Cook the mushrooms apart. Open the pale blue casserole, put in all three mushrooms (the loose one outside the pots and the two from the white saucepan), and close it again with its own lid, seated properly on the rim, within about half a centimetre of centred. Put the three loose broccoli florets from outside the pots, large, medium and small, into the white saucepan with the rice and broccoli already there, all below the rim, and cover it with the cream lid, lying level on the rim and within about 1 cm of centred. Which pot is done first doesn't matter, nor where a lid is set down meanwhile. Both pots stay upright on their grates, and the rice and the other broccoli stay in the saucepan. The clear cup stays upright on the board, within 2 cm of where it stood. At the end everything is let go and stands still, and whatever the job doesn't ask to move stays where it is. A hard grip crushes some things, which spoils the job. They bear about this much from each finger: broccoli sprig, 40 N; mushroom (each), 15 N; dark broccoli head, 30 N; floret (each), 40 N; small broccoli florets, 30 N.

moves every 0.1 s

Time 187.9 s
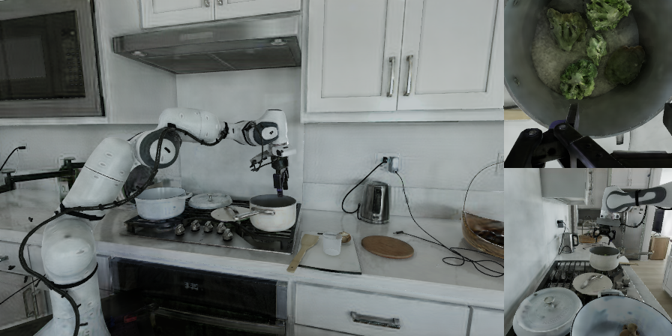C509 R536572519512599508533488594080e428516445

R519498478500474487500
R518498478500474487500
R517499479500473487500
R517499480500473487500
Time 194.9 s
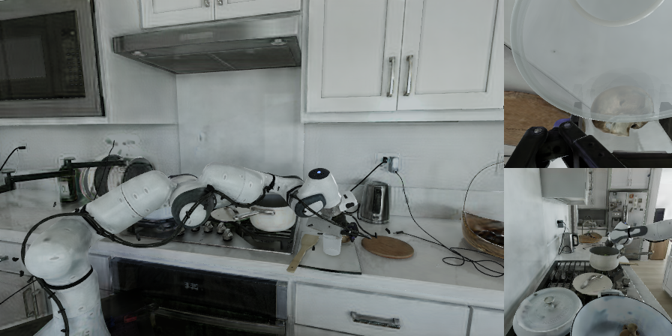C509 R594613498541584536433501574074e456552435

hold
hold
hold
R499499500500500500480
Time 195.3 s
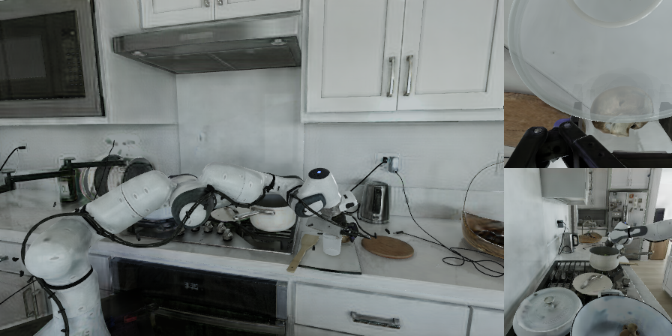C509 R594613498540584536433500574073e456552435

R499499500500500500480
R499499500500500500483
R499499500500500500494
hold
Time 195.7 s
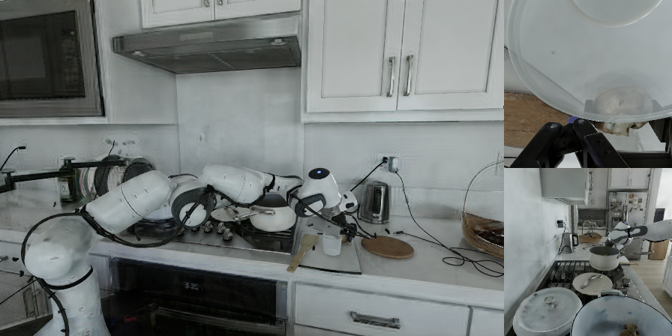C509 R594613498540584536433500574054e455551435

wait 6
R498495499
R497490498
R496486497
R494484496
R494489496
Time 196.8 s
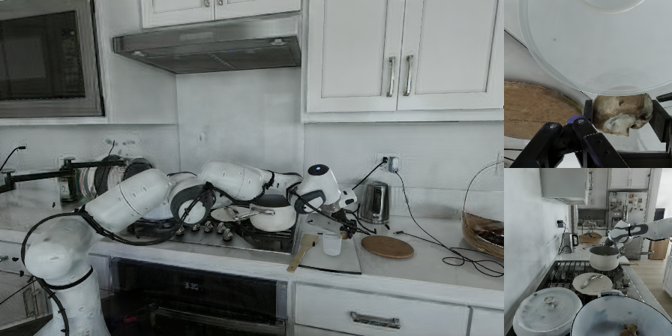C509 R594609499541583536433501574055e455550435

R494495495
R495500495
R496502495
R497503495
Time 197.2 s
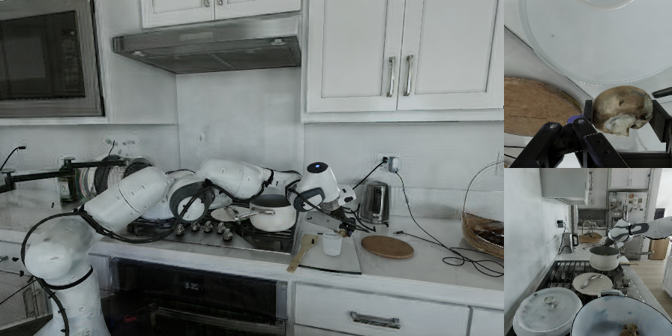C509 R593608499541584536433501574055e454548435

R498502494
R498501495
R499499497
hold
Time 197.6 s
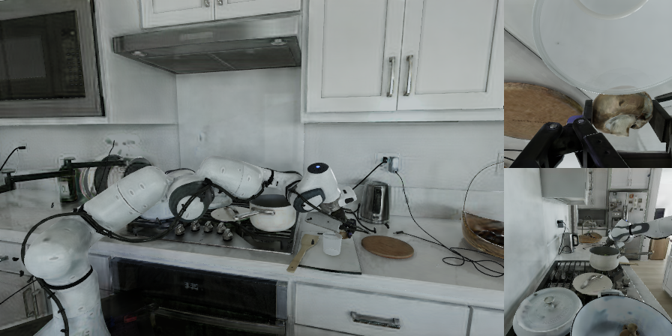C509 R593608497541584536433500575055e454547434

hold
hold
hold
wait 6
R497476499
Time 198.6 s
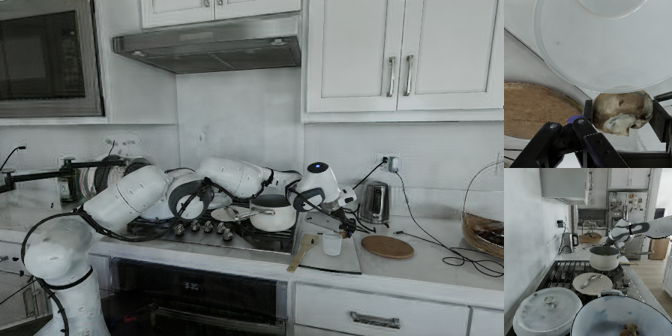C509 R592608497541584536433500575055e454546434

R494452496
R489431493
R485418490
R468425490500502502500
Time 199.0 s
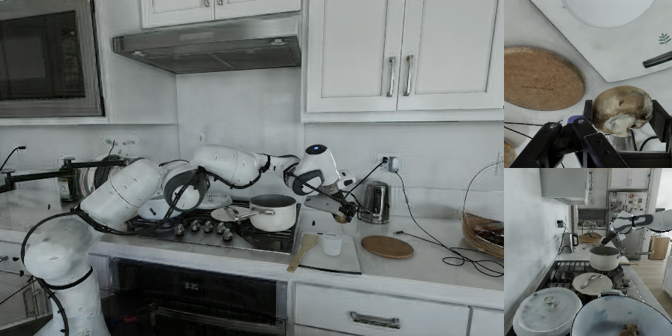C509 R591589496542583536433501574055e451538433

R453437491500503503500
R444460494499503504500
R439476495499503504500
R440486495499503503500
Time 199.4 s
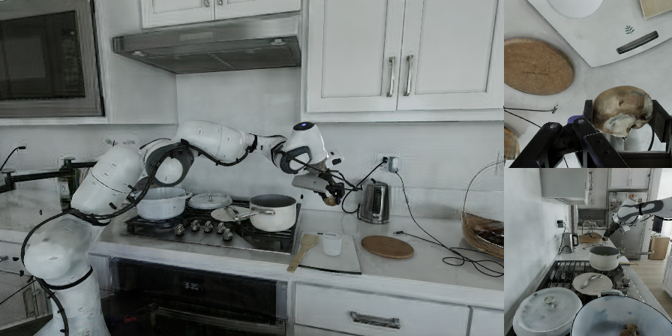C509 R578573496540585535433501575055e441521430

R453493495500503502500
R455493496500504501500
R455491497501504500500
R453487499501504500500
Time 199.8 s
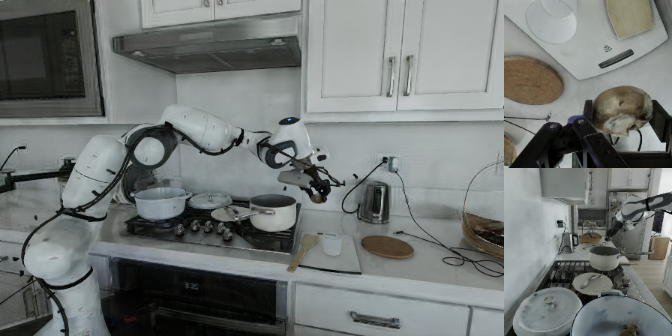C509 R566571496538586533434500575055e432511428

R460488500501504499500
R459486501501504499500
R458486501501504499500
R455486502501504499500
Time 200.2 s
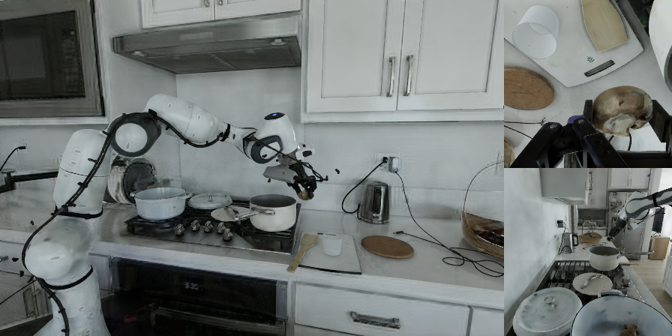C509 R554568496538587532436500576055e421504426

R463488501501504499500
R462489504501500498500
R461491507501496498500
R457492510501493498500
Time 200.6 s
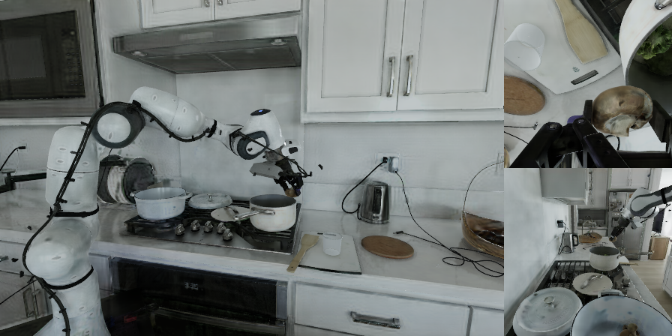C509 R540565498536588531435500576055e411498424

R465493510501493498500
R465494512501491497500
R463495514501490497500
R460497517501488497500
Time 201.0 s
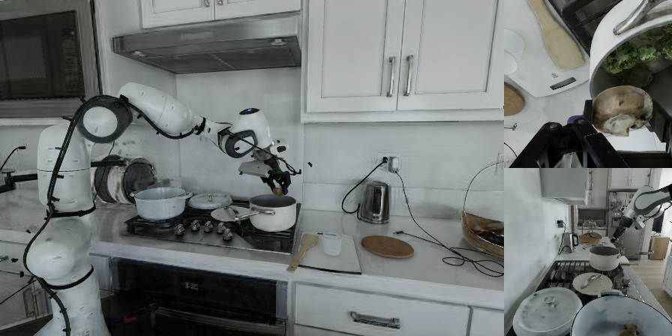C509 R528565501533588533428501569055e403495422

R467496514502490497500
R466495515502489497500
R465495515501489497500
R461495517501488498500
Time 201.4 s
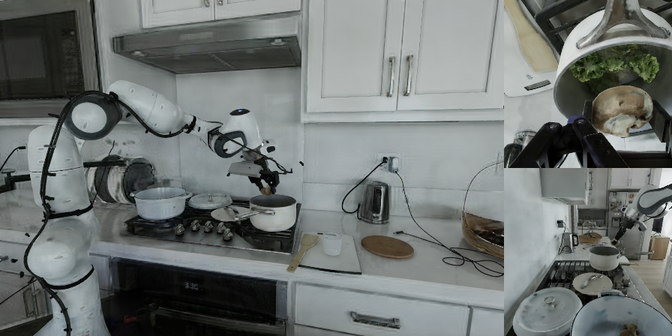C509 R516566506529589536420501561055e396493421

R468495515501490498500
R466494516501489498500
R464494516501488498500
R459495518501487499500
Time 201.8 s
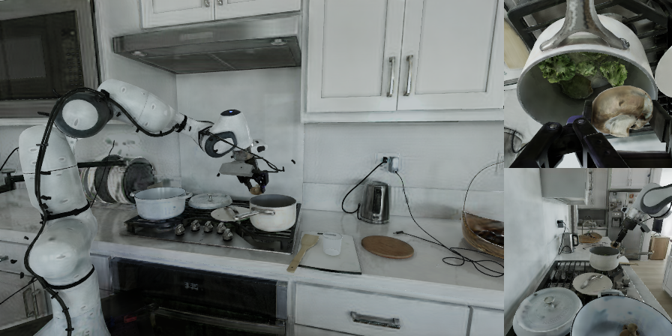C509 R507566510526589538415502553055e391492420

R466494515501489499500
R464494515501489499500
R463494515501488499500
R459494517501487500500
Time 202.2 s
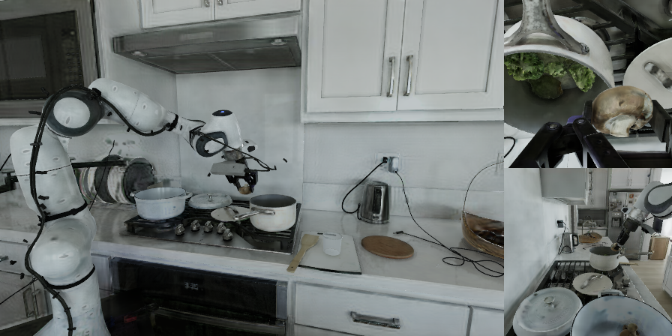C509 R495567514521589540409503542055e386492419

R466494515501490499500
R465493516501489499500
R463494517501488499500
R459494519501487500500
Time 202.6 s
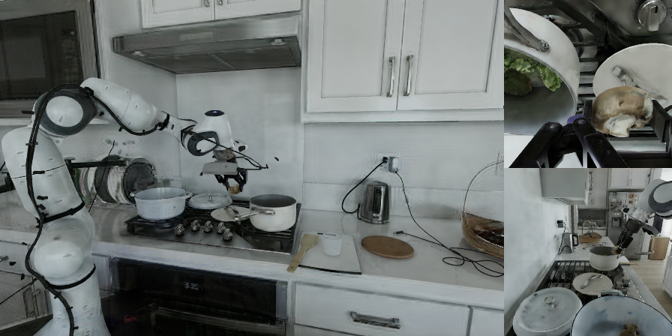C509 R482567519516590541405503530055e381491417

R467493516501490500500
R466493517501489499500
R464493517501488499500
R459493519501487499500
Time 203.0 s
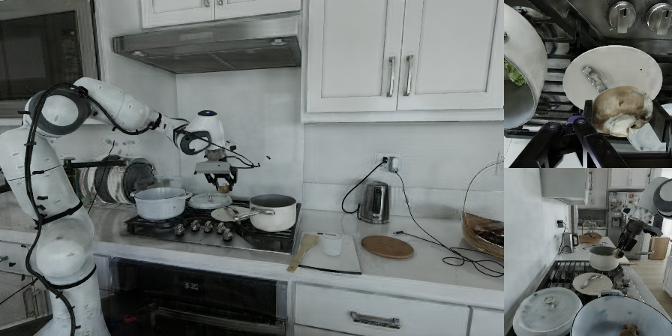C509 R472568522512591540402503520055e378491416

R466493517502489500500
R465492517502489500500
R464492518502488500500
R460493520501487500500
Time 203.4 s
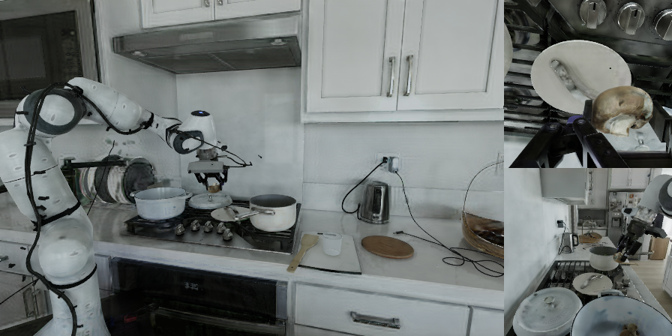C509 R459568527506591540400503507055e374492415

R467493518502490500500
R466492519502489499500
R464492519502488500500
R459493521501487500500
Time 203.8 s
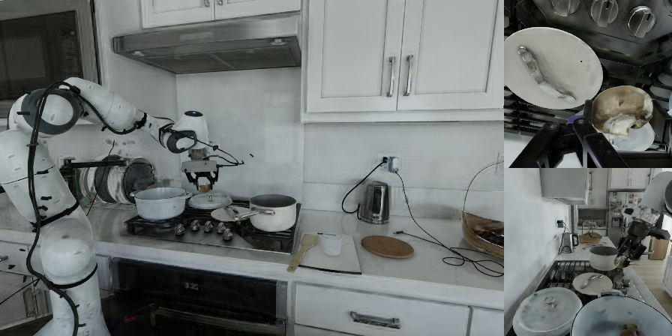C509 R448569531501592539400503496055e372492414

R467492518502489500500
R465492519502489500500
R464492519502488500500
R459493521501487500500
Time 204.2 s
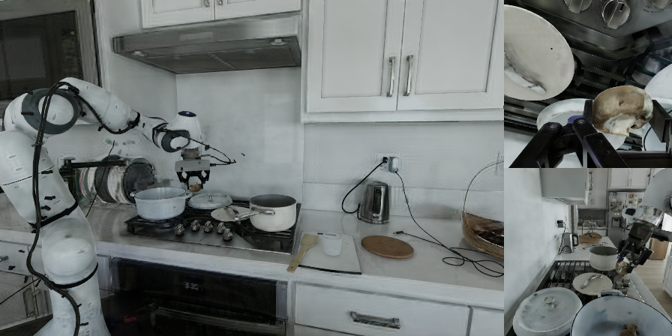C509 R436569535497592538401503484055e371492413

R466492519502490500500
R465491520502489501500
R464491521502488501500
R460491523502487501500
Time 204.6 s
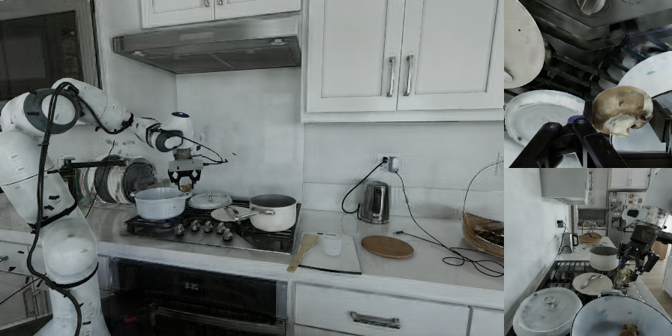C509 R425570539493593536404503473055e370492413

R467490522502489501500
R465489524502489501500
R464489526502488502500
R459489529502486502500
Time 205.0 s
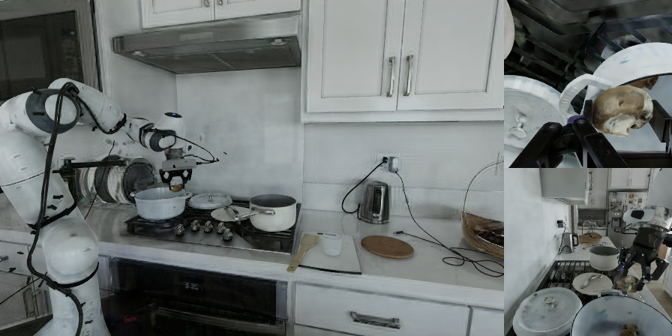C509 R415571542490594534407503464055e370492413

R467489528502488502500
R466490530502488503500
R464491531501488503500
R461491532501487503500
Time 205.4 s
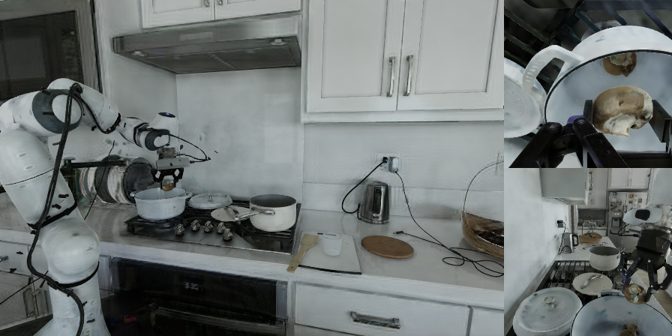C509 R402570546486594531412502453055e370492414

R467491530501488503500
R470491529501489502500
R476491527501490502500
R479491525501491502500
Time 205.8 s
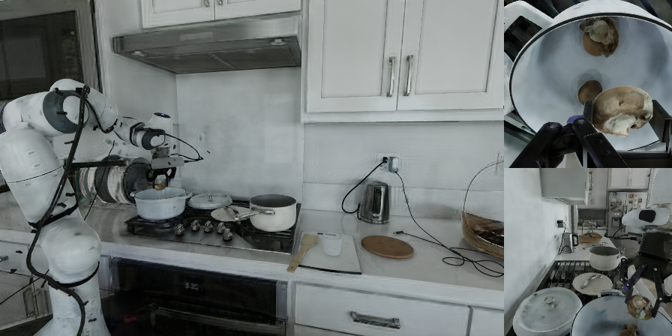C509 R392571550482594529416501445055e372492416

R483492523501492501500
R487492522501493501500
R490492521501494501500
R491491520501495501500
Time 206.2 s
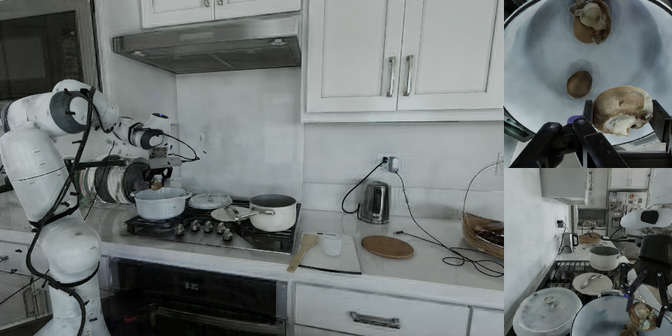C509 R387571552479594528420500441055e373492418

R492491519501495501500
R493491518501495500500
R493491518501495500500
R495491518501496500500
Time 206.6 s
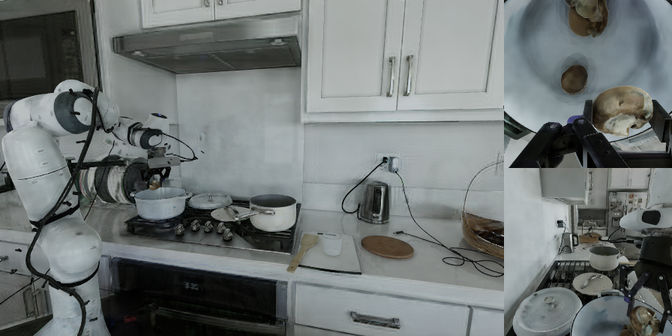C509 R384571553479594527421500438055e374492420

R497491517502497501500
R500491516
R501491515
R501491515
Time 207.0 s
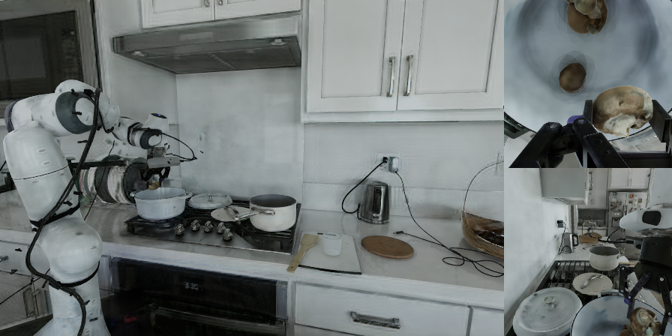C509 R383571554478594526422500437055e374492420

R501491515
R501492513
R501495509
R501498505
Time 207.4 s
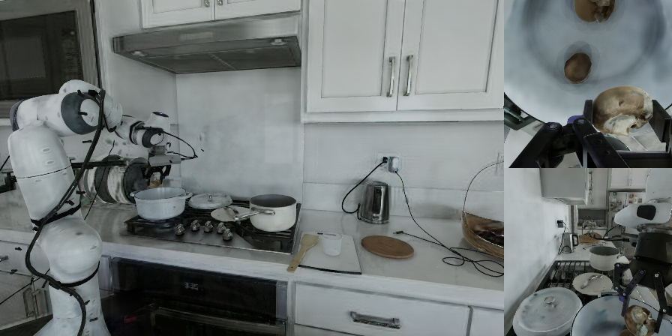C509 R383569557477593528423500436055e376492422

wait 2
R500500498
R500500497
R500500497
R501499497
R501499498
R501499498
R501499498
R500499498
R500499498
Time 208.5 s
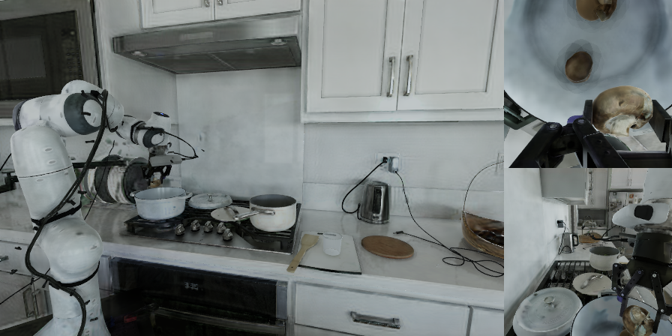C509 R383569558477593527423500436055e377492423

R500515498
R500530498
R501537498
R501546501
R501550504
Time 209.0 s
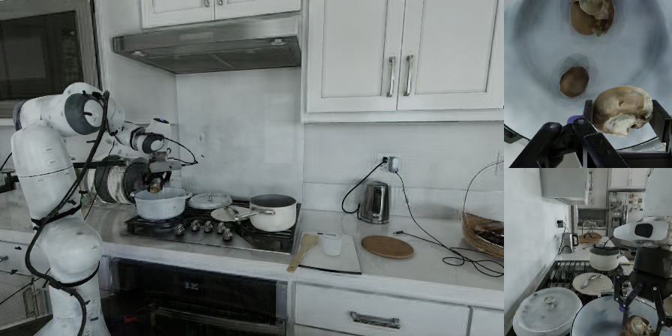C509 R383576556477594526423499436055e377492423

R500547505
R500545506
R499539507
R499534507
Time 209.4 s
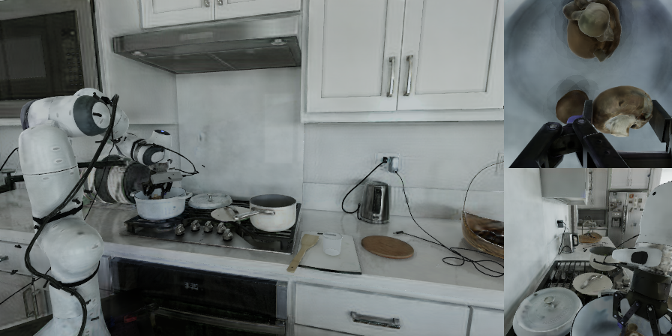C509 R384588555477594525423499436055e379493426

R498529507
R498525506
R498521506
R498518506
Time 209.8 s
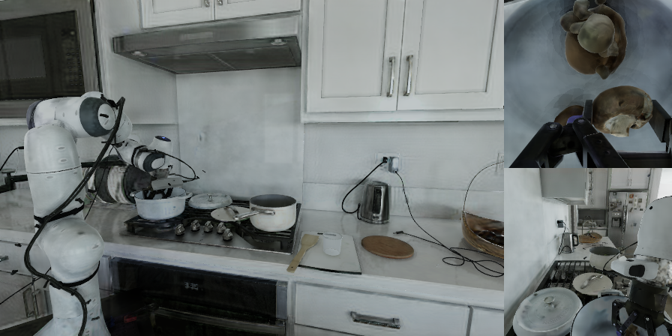C509 R384595555477594525423499436055e381493429

R497516506
R497516506
R497516506
R497516506
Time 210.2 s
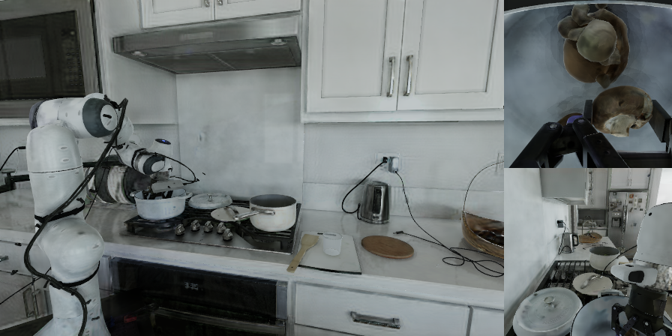C509 R384598555477594525423499436055e382493430

R498513506
R498510506
R498507506
R498506506
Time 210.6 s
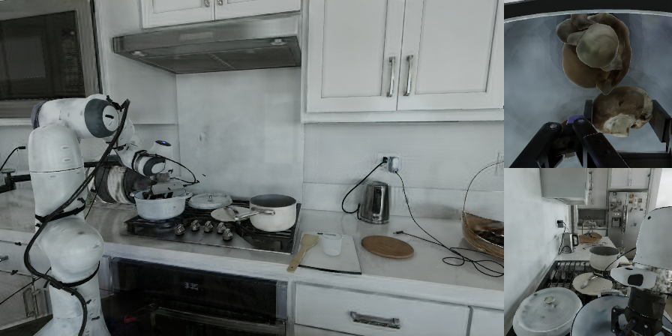C509 R384600556477594526423499436055e382493431

R498505506
R498505505
R499504503
R500502502
